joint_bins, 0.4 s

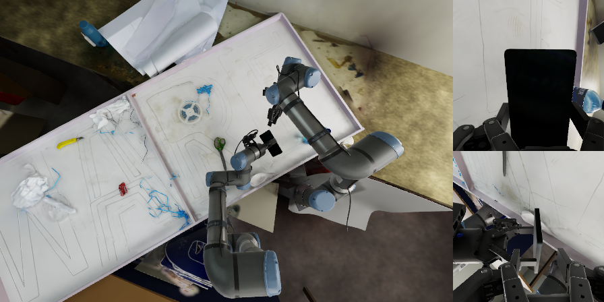R joints -83 -118 -71 -123 123 -26, 502 -231 247, -63 47 -62, 8 -76 -65, 48. L joints -111 -102 -120 -19 48 -39, 407 -190 188, 8 -76 -65, 7 -64 76, 75. Camera 376 98 1149, 10 -4 -99, -41 -91 -1

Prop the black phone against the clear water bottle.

131 133 115 138 129 131 120 128 128 128 128 128 128 141
